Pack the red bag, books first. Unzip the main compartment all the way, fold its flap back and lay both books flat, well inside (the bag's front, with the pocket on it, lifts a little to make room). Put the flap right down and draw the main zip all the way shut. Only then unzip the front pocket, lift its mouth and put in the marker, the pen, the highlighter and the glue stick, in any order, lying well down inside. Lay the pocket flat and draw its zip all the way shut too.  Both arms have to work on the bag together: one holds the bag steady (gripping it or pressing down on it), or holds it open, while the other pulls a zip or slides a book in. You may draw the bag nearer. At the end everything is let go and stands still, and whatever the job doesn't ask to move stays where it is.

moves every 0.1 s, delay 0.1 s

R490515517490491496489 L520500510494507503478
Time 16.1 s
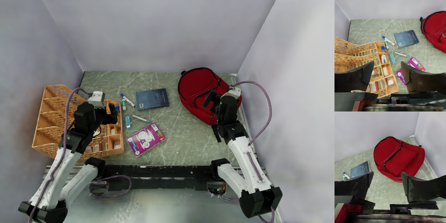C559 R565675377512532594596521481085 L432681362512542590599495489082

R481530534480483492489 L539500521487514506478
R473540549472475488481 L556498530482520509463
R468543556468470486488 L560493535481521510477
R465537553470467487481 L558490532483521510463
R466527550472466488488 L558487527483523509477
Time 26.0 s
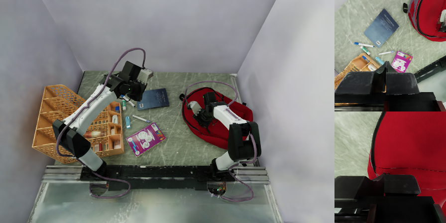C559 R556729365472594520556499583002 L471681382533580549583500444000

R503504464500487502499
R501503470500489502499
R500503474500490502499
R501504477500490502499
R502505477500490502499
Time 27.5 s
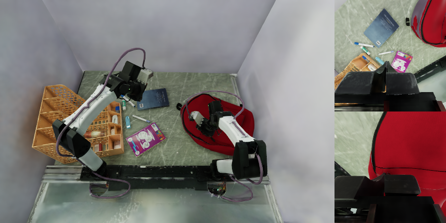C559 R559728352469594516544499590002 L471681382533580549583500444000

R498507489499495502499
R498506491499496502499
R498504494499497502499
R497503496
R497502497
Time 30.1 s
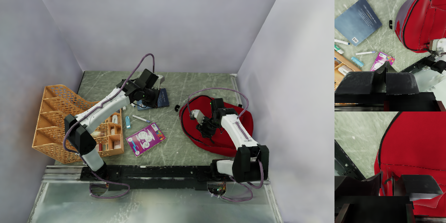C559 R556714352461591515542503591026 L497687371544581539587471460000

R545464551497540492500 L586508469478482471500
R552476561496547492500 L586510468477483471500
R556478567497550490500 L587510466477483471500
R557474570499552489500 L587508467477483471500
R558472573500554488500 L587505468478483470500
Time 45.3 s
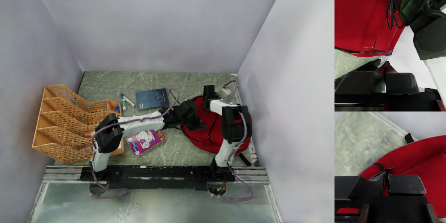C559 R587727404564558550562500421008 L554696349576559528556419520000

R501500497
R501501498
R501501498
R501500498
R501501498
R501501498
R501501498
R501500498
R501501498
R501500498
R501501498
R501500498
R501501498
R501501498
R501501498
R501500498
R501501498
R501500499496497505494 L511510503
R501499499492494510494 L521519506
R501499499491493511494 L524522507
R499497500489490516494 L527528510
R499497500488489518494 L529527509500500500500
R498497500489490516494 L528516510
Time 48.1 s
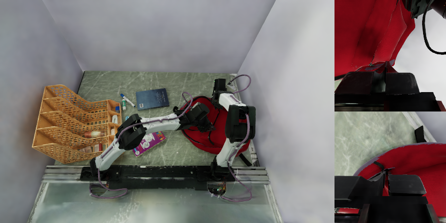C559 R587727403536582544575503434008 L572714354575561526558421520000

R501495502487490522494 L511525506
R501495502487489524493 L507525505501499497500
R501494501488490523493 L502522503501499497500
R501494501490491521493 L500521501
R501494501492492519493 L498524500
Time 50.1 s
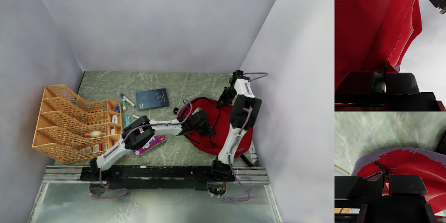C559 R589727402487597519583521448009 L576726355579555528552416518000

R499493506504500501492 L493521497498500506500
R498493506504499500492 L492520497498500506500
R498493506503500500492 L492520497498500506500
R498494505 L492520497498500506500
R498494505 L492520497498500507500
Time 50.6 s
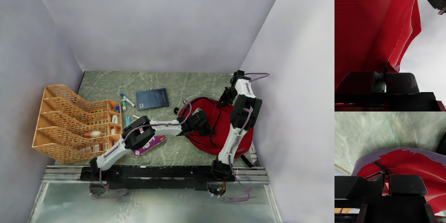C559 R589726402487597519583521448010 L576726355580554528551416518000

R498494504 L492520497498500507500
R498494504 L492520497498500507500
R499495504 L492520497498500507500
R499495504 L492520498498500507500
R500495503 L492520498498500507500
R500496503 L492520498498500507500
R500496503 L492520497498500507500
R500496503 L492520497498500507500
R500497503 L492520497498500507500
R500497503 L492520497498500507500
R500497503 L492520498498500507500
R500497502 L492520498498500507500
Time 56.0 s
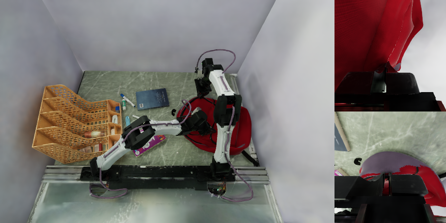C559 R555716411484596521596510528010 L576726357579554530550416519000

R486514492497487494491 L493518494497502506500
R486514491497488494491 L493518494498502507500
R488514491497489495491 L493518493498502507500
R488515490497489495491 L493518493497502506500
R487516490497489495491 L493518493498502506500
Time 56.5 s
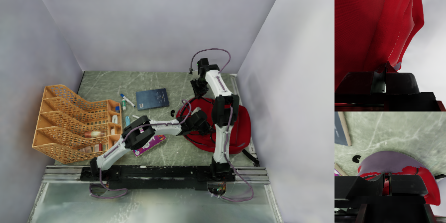C559 R551716410485597520592506539010 L576726357579554530550416519000

R486516489497489495491 L493518493498503506500
R485516488497489496491 L493518493498502507500
R486518489496490496491 L493518493497503507500
R490518490496492497491 L493518492497503506500
R493518491496494497491 L493518492497503506500
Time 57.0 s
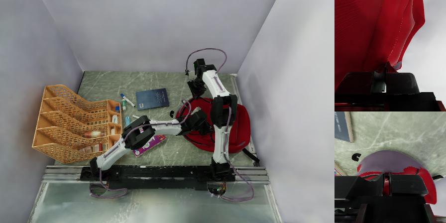C559 R548716408485597519588504547010 L575726357579554530550416519000

R494520492496495497491 L493518492497502507500
R494521493496496497491 L493518492498502507500
R500500500500500500491 L493518492497502507500
L493518492497503506500
L494518492497503506500
L493518492497503506500
L493518492497502507500
L493518492497502507500
L493518492497502507500
L493518492497503506500
L494518492497503506500
L494518492497503506500
L493518492497502507500
L493518492498502507500
R500503500 L493518492497502507500
R500506500 L493518492497503506500
R499508500 L493518492497503506500
R500510500 L494518492497503506500
R500510500 L493518492497502507500
R500510500 L493517492498502507500
R500510500 L493518492497502506500
R500510500 L493518492497503506500
R500509500 L493518492497503506500
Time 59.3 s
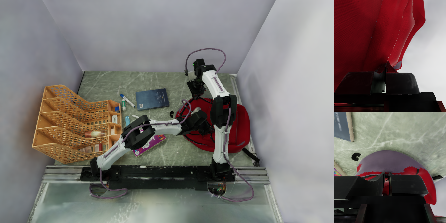C559 R548716408485597519588504547010 L575726357579554530550416519000

R500509500 L494518492497503506500
R500509500 L493518492497502507500
R500509500 L493518492497502507500
R500509500 L493518493498502507500
R500509500 L493518492497503506500
R500509500 L495507494497503506500
R500509500 L496498495497503506500
R500509500 L498488497497502507500
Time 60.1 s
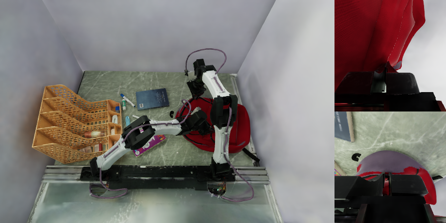C559 R548716408485597520588504547010 L575726357578554530551416519000

R500509500 L500479499498502506500
R500509499 L488474494499503504500
R501509498 L477469491
R501509498 L465467486501503498500
R501509497497500498491 L458463482501503497500
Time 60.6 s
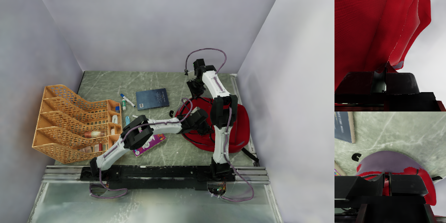C559 R547716409484596521588504547010 L569726354573563527559423522000

R502509497497500498491 L460460486502502495500
R503508496497500498491 L465449496504502491500
R505508494496500497491 L468437501505502489500
R508508493495501497491 L472433502505503488500
R509507492495501497491 L470422508505503486500
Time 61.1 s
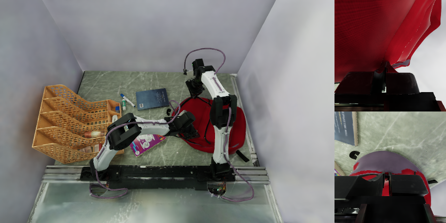C559 R545716410482596523587504549010 L548728349566571526566429525000

R509507492495501497491 L486423511506503484500
R508507492495501497491 L499424514507502482500
R508507493495501497491 L512430513508502482500
R506506493495501497491 L498427513507503483500
R506506494496501497491 L498429512507503483500
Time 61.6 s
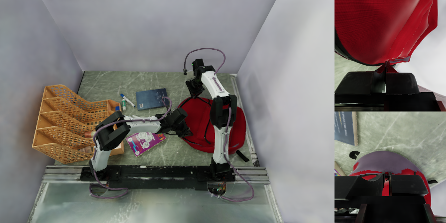C559 R545716410482596523587504549010 L539723350565572523568431526000

R505506494496501497491 L500429513507502483500
R505506494496501497491 L491418519508501482500
R505506494496501497491 L496425514508502483500
R505506494496501497491 L498430513508502483500
R505506494496501497491 L489422517509502483500
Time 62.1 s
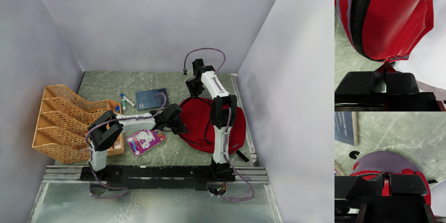C559 R545716410483596523587504549010 L533716354566571524566430526000

R505506494496501497491 L493430513508503484500
R505506494496501497491 L478421518508502484500
R505506494496501498491 L487425516509502484500
R505506494496501498491 L477420517509503484500
R505506494496501498491 L487429512509503485500
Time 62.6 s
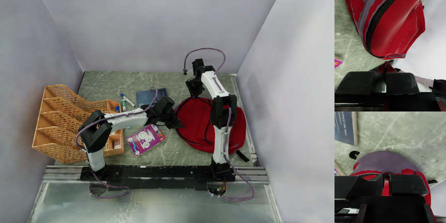C559 R545716410483596523587504549010 L525709358567571524565429527000

R505506493496500497491 L477425514508503485500
R505506493496500497491 L485431512509503485500
R505506494496501498491 L475424514509504486500
R505506494496501498491 L485429512510504486500
R505506494496501498491 L493434508510504486500
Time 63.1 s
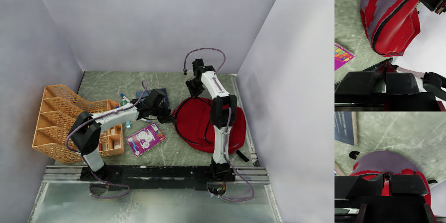C559 R545716410483596523587504549010 L513702361566572522566431530000

R505506494496501498491 L505437507512504484500
R505506494496500498491 L510439505512504484500
R505506494496500498491 L511438507513503484500
R505506494496501498491 L511438508513502484500
R505506493496501498491 L510442509513502485500
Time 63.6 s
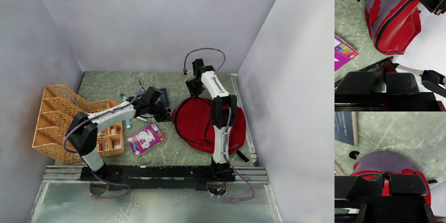C559 R545716410483596523587504549010 L513696361570568522563427526000

R505506494496501498491 L508453508511501487500
R505506494496500498491 L505472507507500491500
R505506494496500498491 L503491505503500496500
R505506494496501498491 L502503504
R505506494496501498491 L501506502
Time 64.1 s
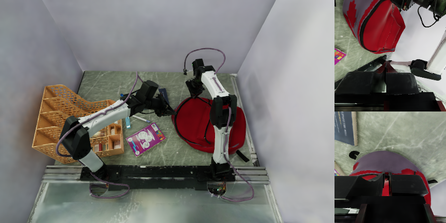C559 R545716410483596523587504549010 L515685363577558526555419519000

R505506494496500498491 L500507501
R505506494496500498491 L500507501
R505506494496500498491 L500508501
R504506494496500498491 L500508501
R504506494496501498491 L500507501
R504506494496501498491 L500505500
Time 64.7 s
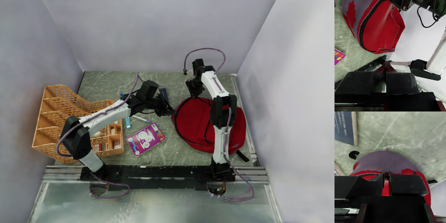C559 R545716410483596523587504549010 L515686363577559526555419519000

R505506494496501498491 L499503500
R504506494496500498491
R504506494496500498491
R505506494496501498491
R505506494496501498491
R497504492495505499491
R489503491494510500491
R483502488493507500491
R479500486493504499491
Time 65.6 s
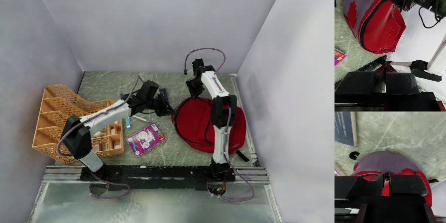C559 R545716410484596522590505543010 L515686363576559526556419520000

R474500482494496498491
R471499480495492497492
R471499482496490498492
R477498487497492499492
R481498490498492500492
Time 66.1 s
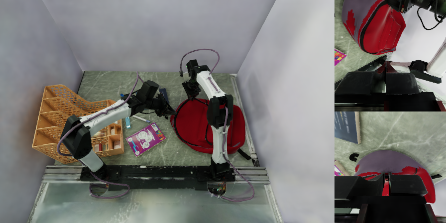C559 R540716406488598517587503549009 L515686363576559526556419520000

R483497492499492501492
R482497492500491501492
R479497490500490501492
R477497488499489501492
R477497488499491502492
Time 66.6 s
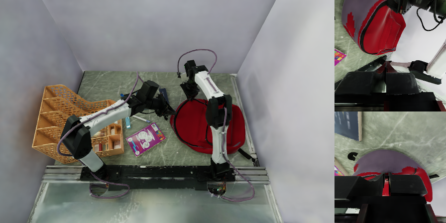C559 R539716405489598516585500553009 L515686363576559526556419520000

R478497489499492502492
R480497490499494503492
R481497491498495504492
R481497491498496504492
R481497491498496504492
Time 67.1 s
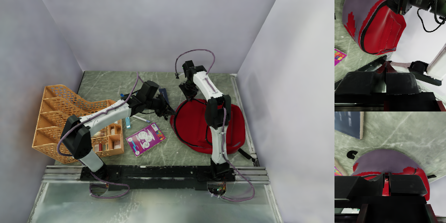C559 R538716405491598516583499556009 L515687363576559526556420520000

R481497491498496504492
R481497491498496504492
R481497491498496504492
R486498492498497503492
R491498493498498502492
R493498493497498501492
R493498493497498501492
R496498493497499500492
R499498494497499499492
R502498494497500498492
R505499494497500498492
R505499494497500498492
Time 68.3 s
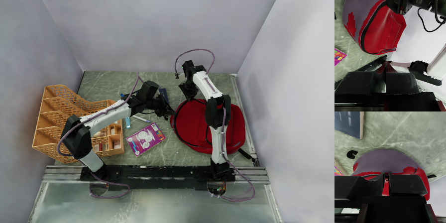C559 R538716405491598515583499556009 L515687363576559526556420520000

R504499494497500498492
R503498494497500498492
R503498494497500498492
R503499494497500498492
R503498494498500498492
R503498495
R503498497
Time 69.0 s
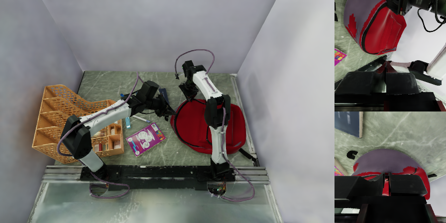C559 R539716403492599513583499556009 L515687363576559526556420520000

R502498499
R501498501
R500498503
R500498503
R500498503502500500514
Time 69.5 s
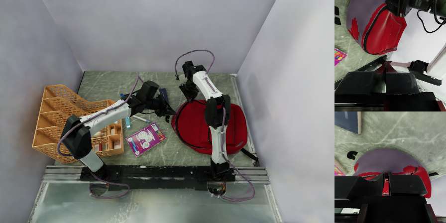C559 R539716402493599512583500556009 L515687363576559526556420520000

R499498503502500500511
R499498503501500500510
R498497507503500501500
R497496509505500502500
R497494510505500502500
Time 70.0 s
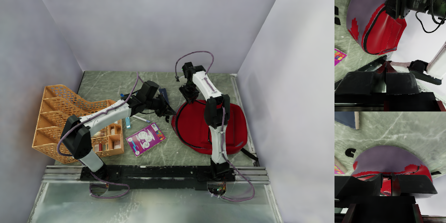C559 R540717400494600507583501556020 L515687363576559526556420520000

R497494510505500502500
R497495509505500502500
R497495509505500502500
R497495508504500502500
R497495505503500502500
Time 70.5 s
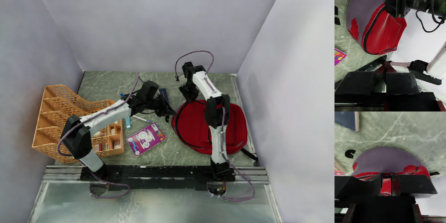C559 R540717402494599511583499556020 L515687363576559526556420520000

R498495501
R499495499
R499495498
R500496498
R500496498
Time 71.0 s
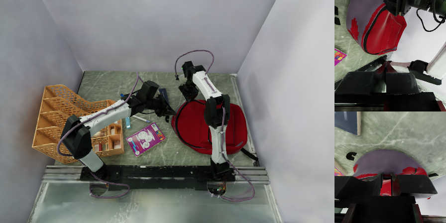C559 R539717403492599512583499556020 L515687363576559526556420520000

R501497498
R501497498
R501498497
R501498497
R501498497
R501498498
